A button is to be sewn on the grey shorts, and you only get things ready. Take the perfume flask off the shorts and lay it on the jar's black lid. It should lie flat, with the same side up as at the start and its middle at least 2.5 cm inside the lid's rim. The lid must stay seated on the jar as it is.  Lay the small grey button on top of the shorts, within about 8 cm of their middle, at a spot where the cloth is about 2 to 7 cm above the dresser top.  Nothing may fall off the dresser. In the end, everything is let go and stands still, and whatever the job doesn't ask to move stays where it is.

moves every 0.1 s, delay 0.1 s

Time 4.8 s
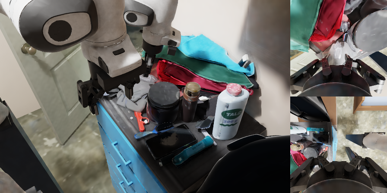C546 R478612348499600499417498444085e381527281 L500655431482598512486509401047e402544416

L501518502501505503500
L500516503501503502500
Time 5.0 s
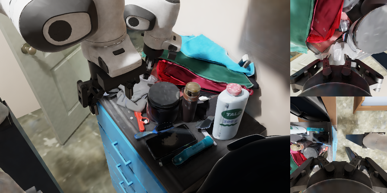C546 R478612348499600499417498444085e381527281 L500659431481597513482510402047e404546416

L501513501
L500511502
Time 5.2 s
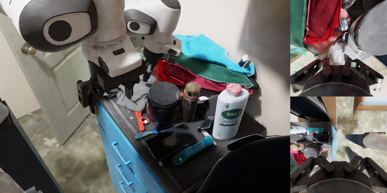C546 R478612348499600499417498444085e381527281 L500661431480597514482510402047e405547416

L499512502
L499510501
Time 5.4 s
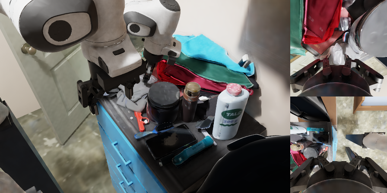C546 R478612348499600499417498444085e381527281 L499664432480597514482510402047e406548417

L499508500
L500503501
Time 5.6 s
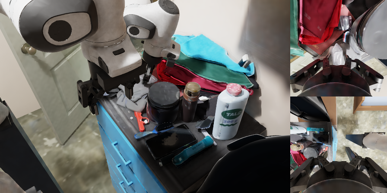C546 R478612348499600499417498444085e381527281 L499665432480597513482510402047e406548417

hold
L500501500500500500460
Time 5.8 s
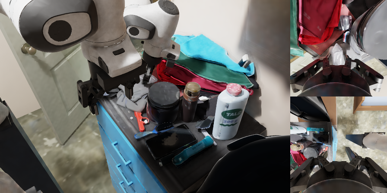C546 R478612348499600499417498444085e381527281 L499665432480597514482510402047e406548417

L500501500500500500460
L500501499500500500460
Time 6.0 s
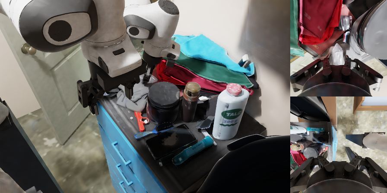C546 R478612348499600499417498444085e381527281 L500665432480597514482510402035e406548417

L499502498500501500464
L499494498499503500467
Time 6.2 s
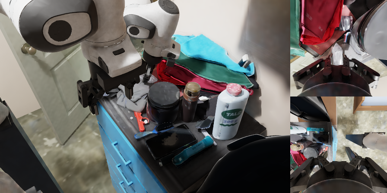C546 R478612348499600499417498444085e381527281 L500665432480597514481510402033e406548417

L499486498499505500467
L501477497498509499467
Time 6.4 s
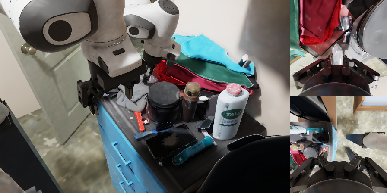C546 R478612348499600499417498444085e381527281 L499664432481597514479510403033e405547417

L501474497497512499490
L501472495496515499490
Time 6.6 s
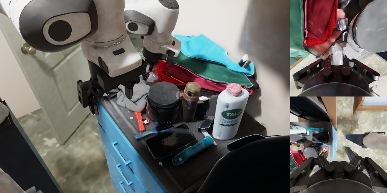C546 R478612348499600499417498444085e381527281 L500658431483598514469509405033e403544416

L502471495496517500490
L505472490496518499490
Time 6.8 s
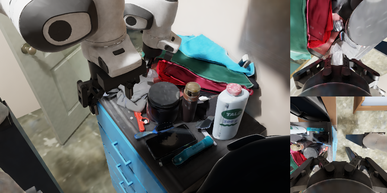C546 R478612348499600499417498444085e381527281 L501652430485598514457506410033e400542416

L507477485496518499490
L507487485496518499490
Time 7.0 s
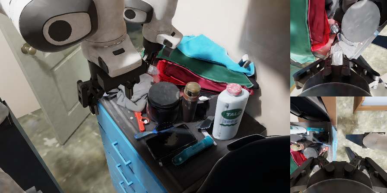C546 R478612348499600499417498444085e381527281 L502648428487598513448505415033e399541415

L506492488496517499490
L507494489496517499490
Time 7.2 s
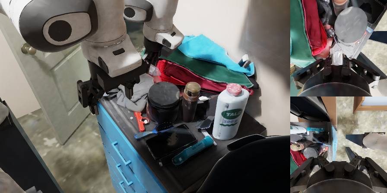C546 R478612348499600499417498444085e381527281 L503646424490599512435502424033e398540415

L508495487496518499490
L509496483497518498490
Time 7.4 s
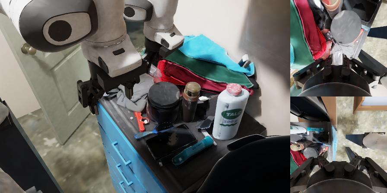C546 R478612348499600499417498444085e381527281 L505645421492599511425501434033e398540415

L510497483496518498490
L510499484496518499490
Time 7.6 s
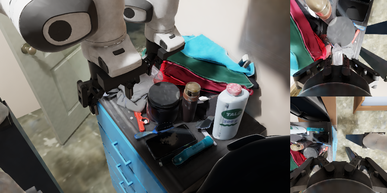C546 R478612348499600499417498444085e381527281 L507645417494599509417501445033e398540414

L510499484496517499490
L512500483496517499490
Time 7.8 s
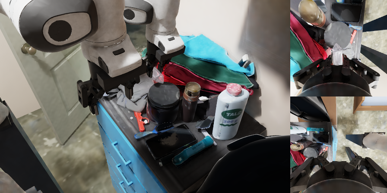C546 R478612348499600499417498444085e381527281 L509645414496600507410499456033e399540415

L511499483496518499490
L510501485496518499490
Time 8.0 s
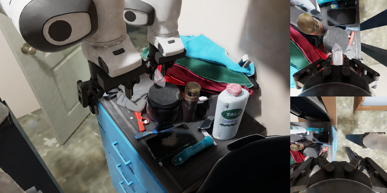C546 R478612348499600499417498444085e381527281 L511645410497600505405499469033e400541415

L509501487496518498490
L508505488497515498490
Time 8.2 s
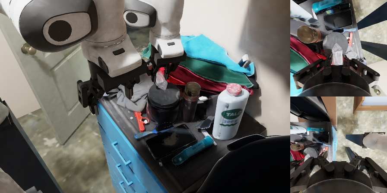C546 R478612348499600499417498444085e381527281 L512645406498600503402499482033e401542415

L507506490498510499490
L506507491498507500490
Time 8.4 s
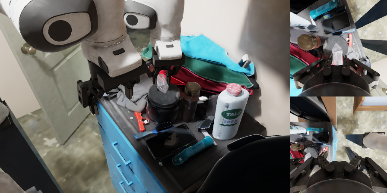C546 R478612348499600499417498444085e381527281 L513647404499600502401499490033e402543416

L506506495499505499490
L504505498
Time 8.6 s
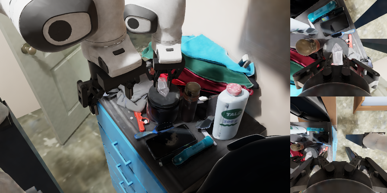C546 R478612348499600499417498444085e381527281 L514649403499600500400499493033e403544416

L502505499500502500490
L502506499
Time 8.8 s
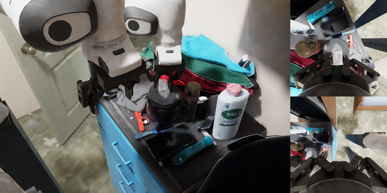C546 R478612348499600499417498444085e381527281 L514650402499600500400499495033e403545416

L504506499499502500490
L503505499
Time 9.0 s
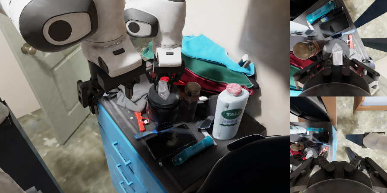C546 R478612348499600499417498444085e381527281 L514651402499600500400499495033e404546416

L503502500
L502499501
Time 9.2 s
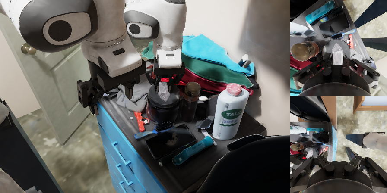C546 R478612348499600499417498444085e381527281 L515652402499600500400499496033e404546417

L502499501
L502499501
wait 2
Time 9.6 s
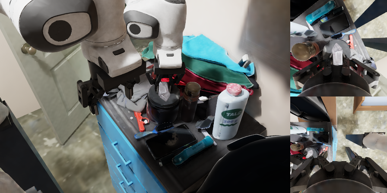C546 R478612348499600499417498444085e381527281 L515652402499600500400499496033e404546417

hold
hold
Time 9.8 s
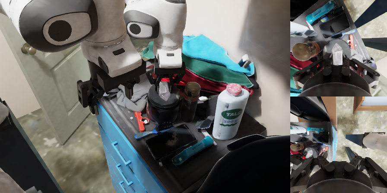C546 R478612348499600499417498444085e381527281 L515652402499600500400499496033e404546417

L500500500500500500515
L500500500500501500515
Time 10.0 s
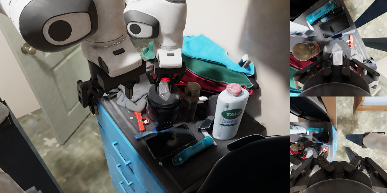C546 R478612348499600499417498444085e381527281 L515652402499600500400499496033e405546417

L500500500500500500515
L500500500500499500510
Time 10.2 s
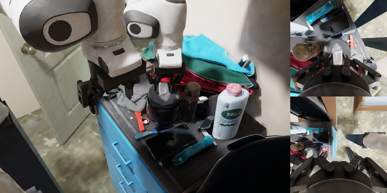C546 R478612348499600499417498444085e381527281 L515652402499600500400499497042e405546417

L499492500
L498484499500501500500
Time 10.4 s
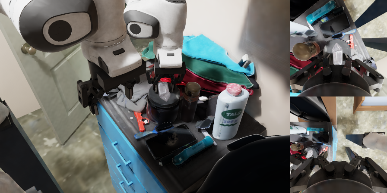C546 R478612348499600499417498444085e381527281 L515652402500600500400500496048e404546416

L489477497500507500500
L481478495500512500500
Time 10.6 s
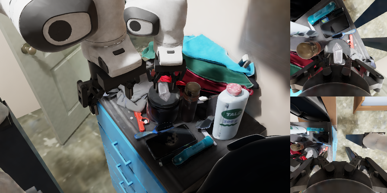C546 R478612348499600499417498444085e381527281 L515647401500600500400500501048e402544416

L472492494500515500492
L470503493499517500492
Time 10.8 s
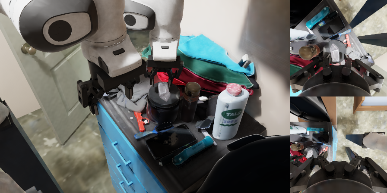C546 R478612348499600499417498444085e381527281 L509644400499600501401499512046e398540415

L467510491499518500489
L466509492499518499495
